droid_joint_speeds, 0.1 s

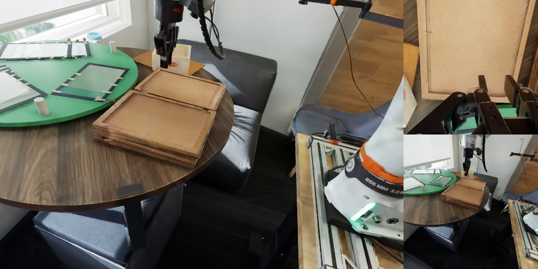R joints -1 12 -9 -113 5 127 -22, 595 -86 111, 2 4 -100, -16 99 4, 29. Camera 295 485 391, 21 -74 -65, -93 -36 12

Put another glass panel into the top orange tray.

[0.25, 0.31, 0.15, 0.46, -0.09, -0.12, 0.29, 0.73]
